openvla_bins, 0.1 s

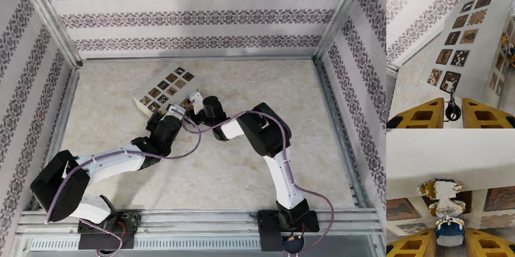R -28 -75 1110, -68 -30 67, 68 -58 44, 23. L -111 -49 943, -9 -61 79, 80 43 43, 12. Camera 953, -2 -49 -87

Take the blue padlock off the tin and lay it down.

127 127 125 116 124 133 0 128 128 129 128 127 134 0
